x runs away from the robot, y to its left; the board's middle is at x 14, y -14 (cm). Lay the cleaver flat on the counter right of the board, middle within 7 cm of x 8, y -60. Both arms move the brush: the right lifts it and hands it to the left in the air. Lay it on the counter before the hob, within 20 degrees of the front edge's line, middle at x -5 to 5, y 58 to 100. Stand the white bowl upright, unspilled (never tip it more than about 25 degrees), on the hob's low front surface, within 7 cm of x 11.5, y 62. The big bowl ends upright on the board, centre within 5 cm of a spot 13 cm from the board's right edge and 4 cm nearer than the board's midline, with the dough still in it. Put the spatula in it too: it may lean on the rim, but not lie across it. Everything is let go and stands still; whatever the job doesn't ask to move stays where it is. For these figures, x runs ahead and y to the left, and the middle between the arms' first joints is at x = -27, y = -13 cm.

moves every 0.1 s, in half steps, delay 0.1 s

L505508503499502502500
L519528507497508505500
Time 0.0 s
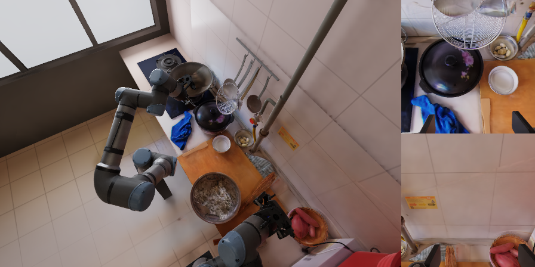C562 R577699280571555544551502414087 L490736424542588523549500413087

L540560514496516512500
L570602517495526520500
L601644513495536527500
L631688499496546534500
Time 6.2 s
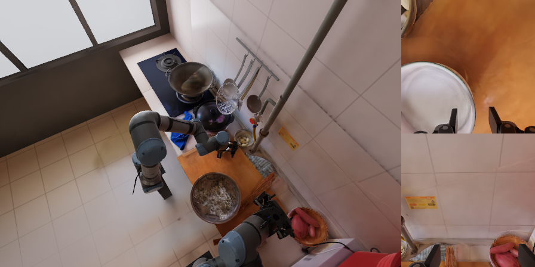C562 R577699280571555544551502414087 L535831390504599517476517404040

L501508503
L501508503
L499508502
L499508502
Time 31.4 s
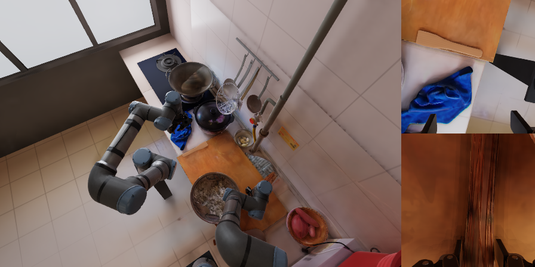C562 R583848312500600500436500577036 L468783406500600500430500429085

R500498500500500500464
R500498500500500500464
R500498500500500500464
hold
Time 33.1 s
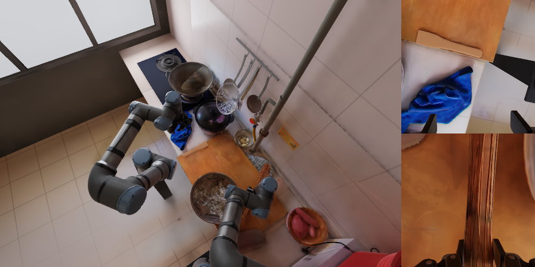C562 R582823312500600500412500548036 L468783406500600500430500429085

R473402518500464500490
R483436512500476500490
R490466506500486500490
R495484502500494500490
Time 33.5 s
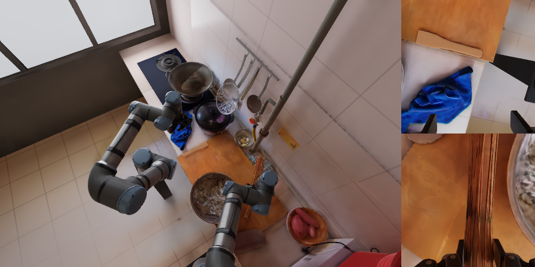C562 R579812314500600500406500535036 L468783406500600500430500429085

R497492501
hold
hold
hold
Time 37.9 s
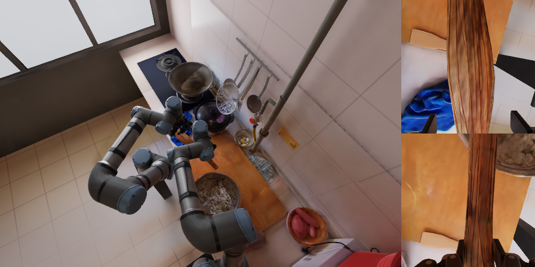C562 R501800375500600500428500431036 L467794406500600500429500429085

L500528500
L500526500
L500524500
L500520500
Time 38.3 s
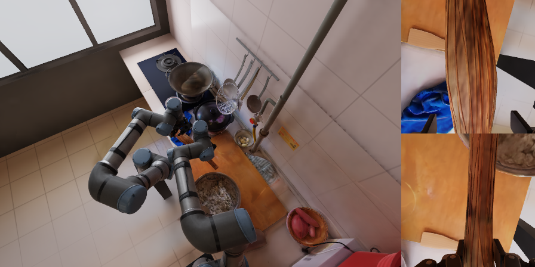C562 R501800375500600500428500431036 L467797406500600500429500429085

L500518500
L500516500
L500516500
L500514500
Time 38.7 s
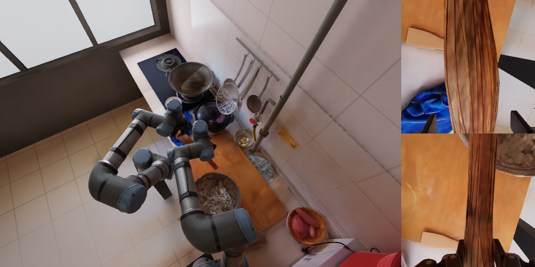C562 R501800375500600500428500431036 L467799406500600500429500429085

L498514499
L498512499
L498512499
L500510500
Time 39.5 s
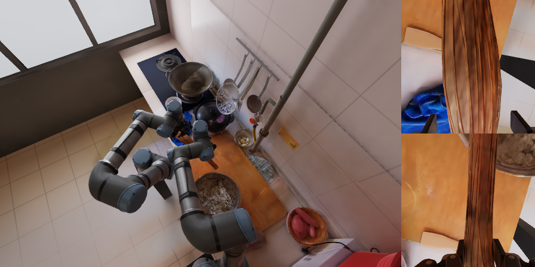C562 R501800375500600500428500431036 L467801406500600500429500429085

L500510500
L500510500500502500500
L500510500
L500508500
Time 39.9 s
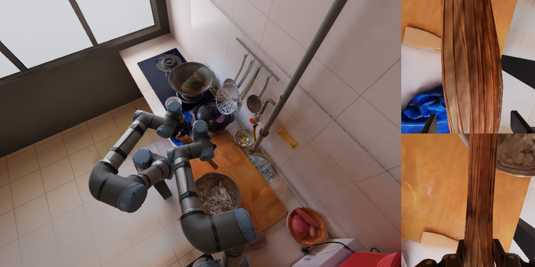C562 R501800375500600500428500431036 L467802406500600500429500429085

L500506500500502500460
L500504500500500500460
L500504500500500500460
hold
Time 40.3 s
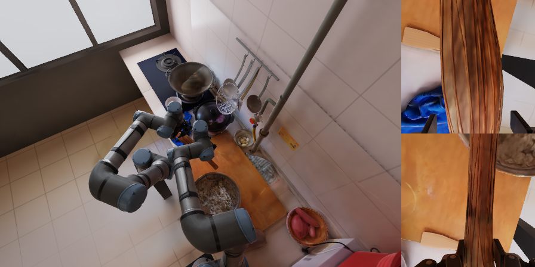C562 R501800375500600500428500431036 L467803406500600500429500430070

L500502500500500500460
L498500499500500500460
L498500499500500500460
L498500499500500500460
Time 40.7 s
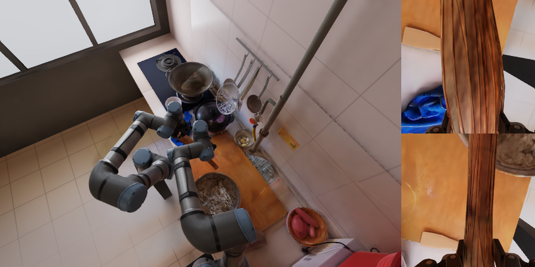C562 R501800375500600500428500430036 L467803406500600500429500430054

L498500499500500500460
hold
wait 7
R500500500500500500520
R500500500500500500520
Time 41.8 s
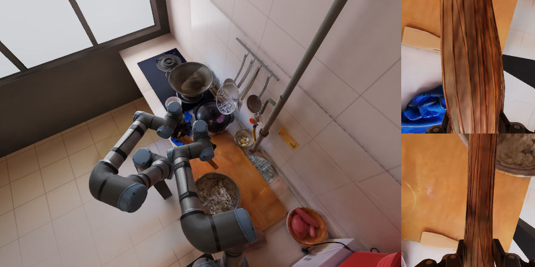C562 R501800375500600500428500430036 L467803406500600500429500430054

R500500500500500500520
R500500500500500500520
R500500500500500500514
hold
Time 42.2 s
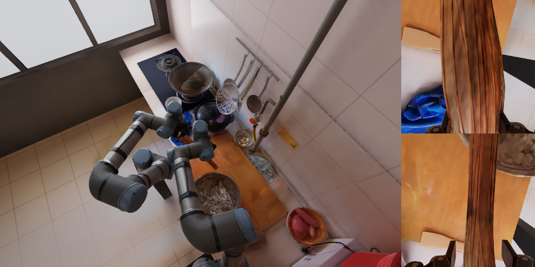C562 R501800375500600500428500430056 L467803406500600500429500430054

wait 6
R500474500
R500450500
R509416478499492502500
R516390454501482503500
R528382418501466507500
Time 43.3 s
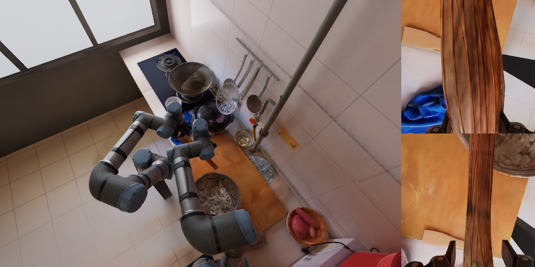C562 R501795375500600500429500430056 L467803406500600500429500430054

R538382389504454511500
R546388369504446511500
R550396357504440513500
R539424387502454510500
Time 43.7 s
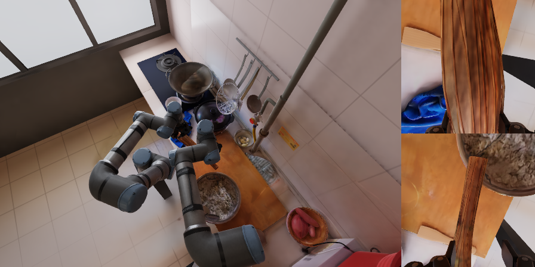C562 R506779361496600501444499417056 L467803406500600500429500430054

R539426383504452511500
R541424379504452511500
R540426381504452511500
R538428385502454510500
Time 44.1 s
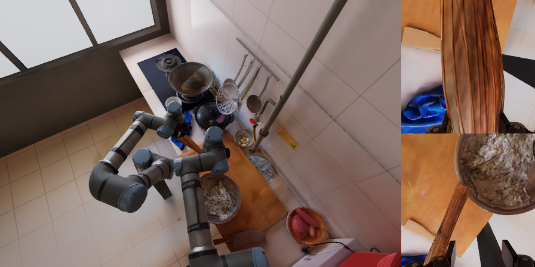C562 R511769347491600501462498407056 L467803406500600500429500430054

R527448415501466507500
R518466442500478504500
R510482467501488503500
R506492483500494500500
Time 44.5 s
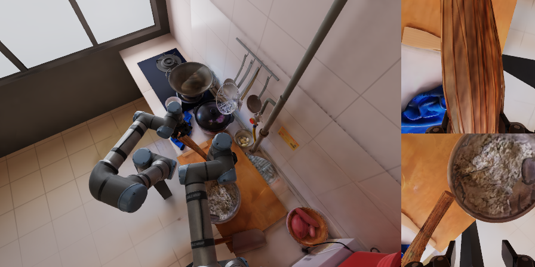C562 R514763337488599501475498403056 L467803406500600500429500430054

R503498490
R502500496
hold
hold
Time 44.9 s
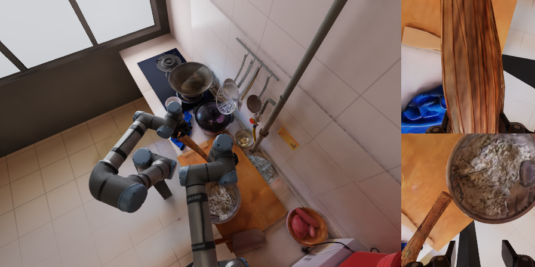C562 R514763336488599501477498403056 L467803406500600500429500430054

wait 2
L501498507
L502490528
L502480562500504500490
L500468606500506500490
L495462652500508500490
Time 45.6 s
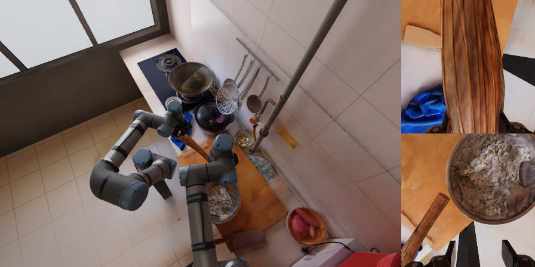C562 R514763336488599500476497403056 L467802410500600500428500430054

L485458698500512500490
L469462744500514500490
L469474699501510498490
L450484728501512498490
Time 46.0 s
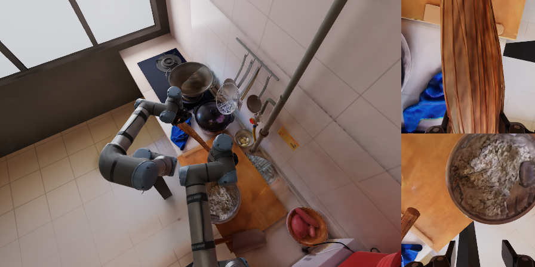C562 R514763336488599500476497403056 L466797434500600499425499434054

L426498754501512498490
L436502707500510500490
L408518740500512500490
L375540764500514500490
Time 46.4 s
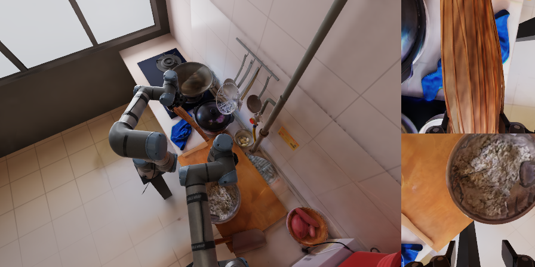C562 R514763337488599500476498403056 L458797461500600500422500437054

L392536714500512500490
L358558737500512500490
L388548672500510500490
L352570694500512500490
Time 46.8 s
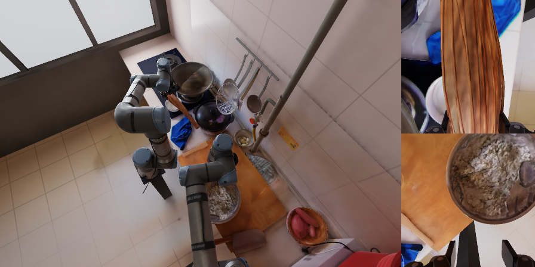C562 R514763337488599500476498403056 L444802489500600499419500442054

L318596708500512500490
L345582668500510500490
L317604676500512500490
L361580625500508500490
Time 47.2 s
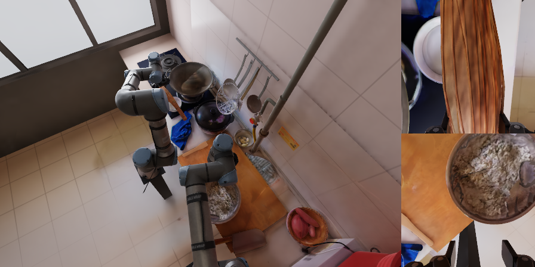C562 R514763337488599500476498403056 L425812511500600499416500446054

L336598630502510501490
L317614627502510501490
L349594599502508501490
L340604594500508500490
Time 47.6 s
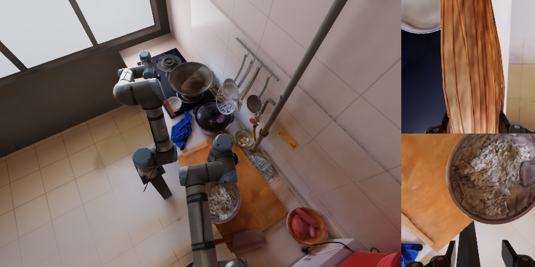C562 R514763337488599500476498403056 L406824526500600500414500449054

L348602580500508500490
L357598569500508500490
L384580551
L420556534
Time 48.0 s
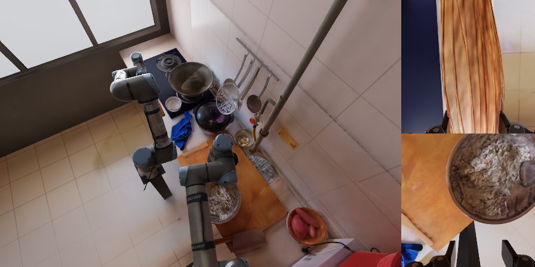C562 R514763337488599500476498403056 L388835535500600499412500452054

L453532519
L475516510
L488508505
L494504504
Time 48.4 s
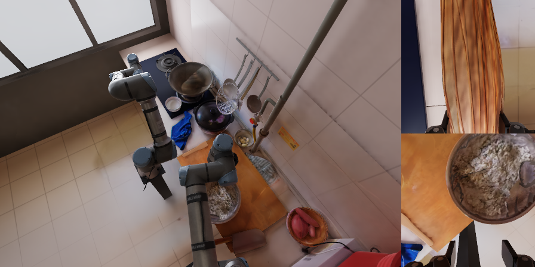C562 R514763337488599500476498403056 L383839538500600499412500453054

L496502503
hold
hold
hold
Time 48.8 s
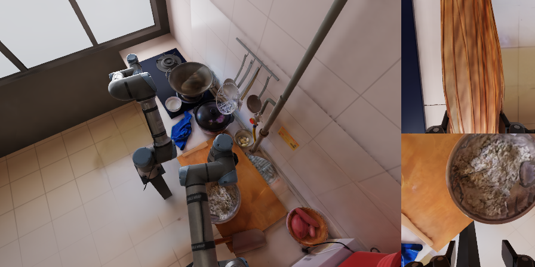C562 R514763337488599500476498403056 L382840538500600500412500453054

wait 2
L505510503
L511520505
L516530508
L521536511
L525540513
L525540513
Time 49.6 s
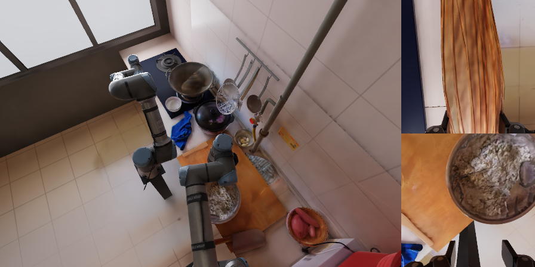C562 R514763337488599500476498403056 L384843539500600500412500453054

L527542514
L523536512
L518538509
L514540507
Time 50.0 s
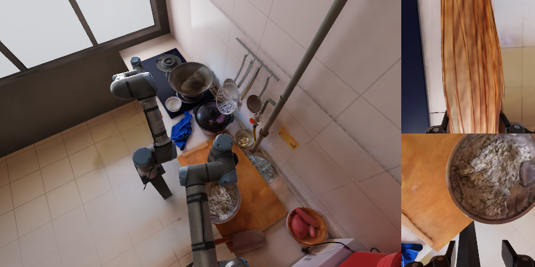C562 R514763337488599500476498403056 L387848540500600500412500453054

L511536505
L507534504
L505530503
L504524500
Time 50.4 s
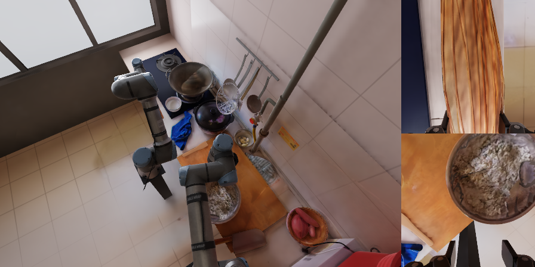C562 R514763337488599500476498403056 L387852541500600500412500453054

L503518499
L503512499500500500518
L504510497500500500518
L504506497500500500518
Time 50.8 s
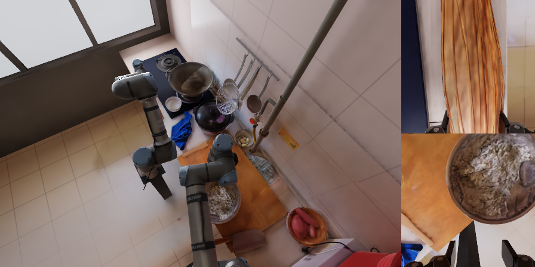C562 R514763337488599500476498403056 L387854541500600500412500453054

L504504497500500500518
L503502499500500500514
hold
hold
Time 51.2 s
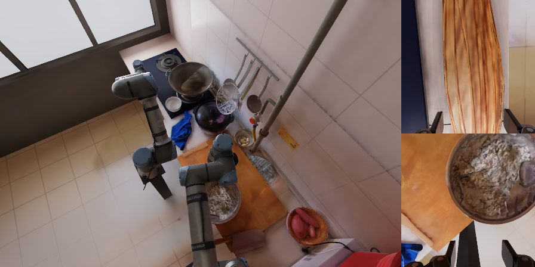C562 R514763337488599500476498403056 L388855541500600500412500453072

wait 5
L500476500
L500452500
L507428490500488500500
L513408482500474500500
L522416471500460500500
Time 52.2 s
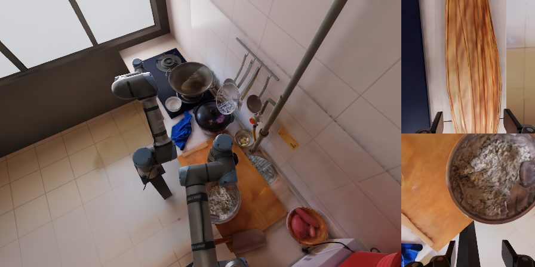C562 R514763337488599500476498403056 L388849540500600500413500451072

L529428461500450500500
L532442455500444500494
L532450454500440500494
L532456454500438500492
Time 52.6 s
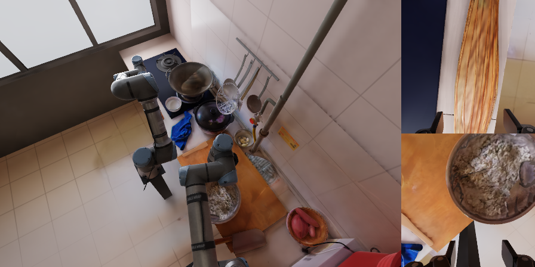C562 R514763337488599500476498403056 L392841536500600499425500433072

L532458454500436500490
L532460454502436501495
L535460453502436501500
L534460455502436501500
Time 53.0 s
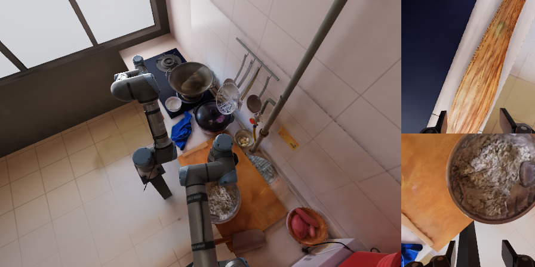C562 R514763337488599500476498403056 L396837530500600499446500416062

L532460454502438501500
L532462454500438500500
L532462454500438500500
L532462454500436500494
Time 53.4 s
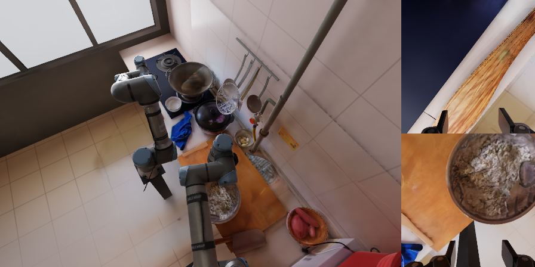C562 R514763337488599500476498403056 L400832525500600500469500405061

L532462454500436500494
L532462454500436500492
L532462454500436500490
L533462452500436500495
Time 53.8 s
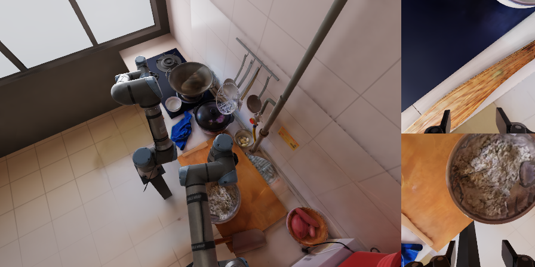C562 R514763337488599500476498403056 L403828519500600499496499400055

L533460452500436500500
L536460451502436501495
L536460451502438501500
L534464455502444501500
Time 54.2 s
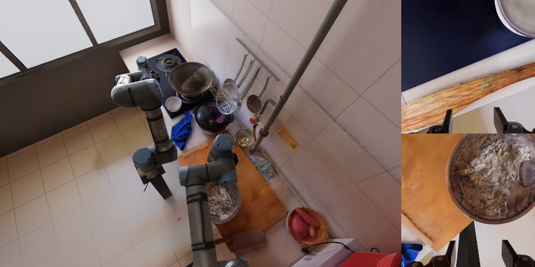C562 R514763337488599500476498403056 L408823514500600500522500403051

L530466459500450500500
L520476470500464500500
L513482479500476500500
L508490488500486500500
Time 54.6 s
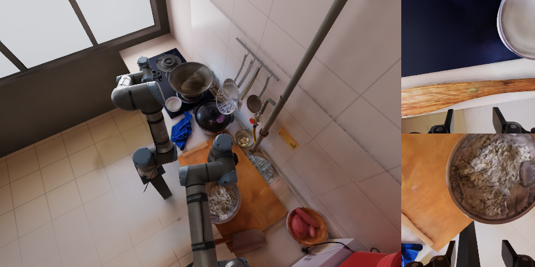C562 R514763337488599500476498403056 L411820509500600500541500409049

L504494493500494500500
L502496496
hold
hold
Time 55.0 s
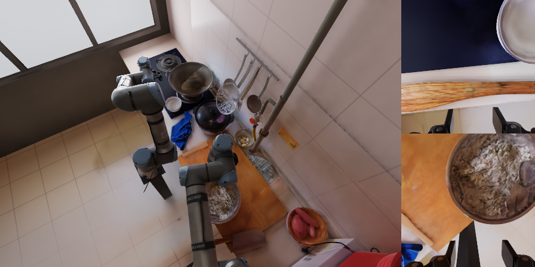C562 R514763337488599500476498403056 L411819509500600500543499410049

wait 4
R506506492500498500500
R523524476499494502500
R549550447499490502500
R578582412501484503500
R601614372500478504500
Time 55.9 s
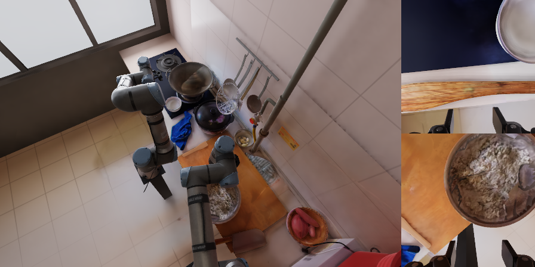C562 R518767333488599500479497402056 L411819508500600500543500410049

R618646333500472504500
R594620359500476504500
R594638332500472504500
R589654305502470505500
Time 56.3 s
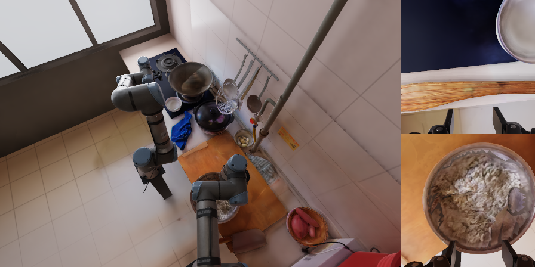C562 R531782315486599498490497401056 L411819508500600500543500410049

R570626340502476505500
R563644312502474505500
R553656294503472508500
R537626333502478505500
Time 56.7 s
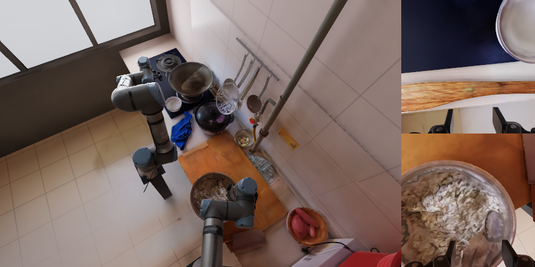C562 R540799294484599497501497400056 L411819508500600500543500410049

R529638318504476506500
R517638316504476506500
R507638313504476506500
R499626329504478506500
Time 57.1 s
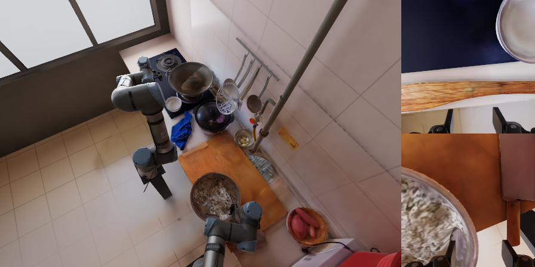C562 R543816271482598497511499401056 L411819509500600500543500410049

R494598365504482506500
R494566410502488505500
R495538448501492503500
R497520474
